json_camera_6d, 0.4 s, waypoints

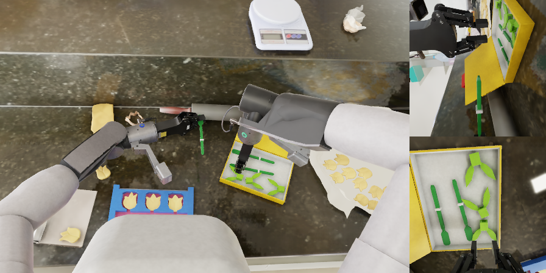R 97 78 903, -9 56 82, -40 73 -55, 23. L -8 -50 959, 92 -26 28, -11 52 85, 2. Camera 846, 9 -56 -82
{"right": {"position": [0.097, 0.078, 0.903], "rotation": [0.911, 0.381, -0.158, -0.402, 0.734, -0.547], "gripper": 0.023}, "left": {"position": [-0.008, -0.050, 0.959], "rotation": [0.363, 0.815, -0.452, -0.112, 0.520, 0.847], "gripper": 0.002}}

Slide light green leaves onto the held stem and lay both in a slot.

{"right": {"position": [0.106, 0.095, 0.917], "rotation": [0.926, 0.351, -0.137, -0.365, 0.745, -0.558], "gripper": 0.024}, "left": {"position": [-0.008, -0.050, 0.959], "rotation": [0.364, 0.814, -0.452, -0.113, 0.520, 0.847], "gripper": 0.000}}
